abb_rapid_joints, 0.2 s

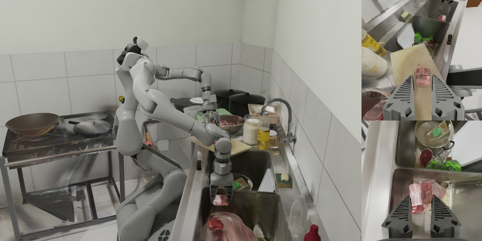R joints -129 -75 34 -83 4 0 62, 114 -589 275, 7 13 -99, 93 -37 2, 70. L joints 20 48 61 -112 -14 51 -62, 325 17 401, 0 -49 -87, -100 0 -1, 63. Base. Camera -461 -1783 1160, 28 90 -34, 95 -30 0
T_ROB_R: MoveAbsJ [-129.4,-74.7,33.9,-82.7,4.1,0.4,61.6], vmax, fine, tool0;
T_ROB_R: g_MoveTo 70.3;
T_ROB_L: MoveAbsJ [20.0,48.2,60.7,-112.4,-14.4,50.7,-61.8], vmax, fine, tool0;
T_ROB_L: g_MoveTo 62.8;
Set_base [0.0,0.0,0.0];

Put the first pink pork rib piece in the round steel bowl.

T_ROB_R: g_MoveTo 67.8;
T_ROB_L: MoveAbsJ [19.9,50.5,62.1,-112.4,-16.7,48.5,-60.5], vmax, fine, tool0;
T_ROB_L: g_MoveTo 99.8;
Set_base [-0.2,0.1,0.0];
